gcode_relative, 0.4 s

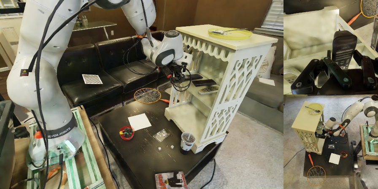R 708 68 448, 42 13 -90, 20 95 24, 55. Camera 82 -498 900, 42 70 -58, 85 -52 -1

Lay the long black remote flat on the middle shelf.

G91 G1 X18.7 Y6.6 Z-7.6 A-0.1 B-0.1 C0.1 S15.0
